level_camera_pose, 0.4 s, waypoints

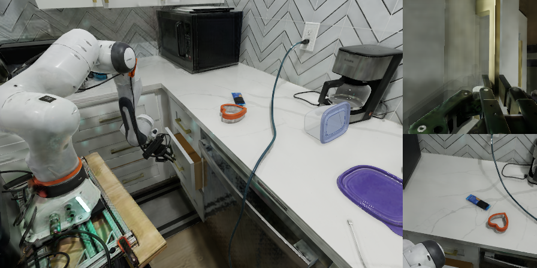R -184 801 892, 69 73 -2, -68 63 -37, 15. Camera 418, -1 57 82, 100 2 0
R454700473569573498432563463015

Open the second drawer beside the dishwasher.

R431700460567574497431562463000
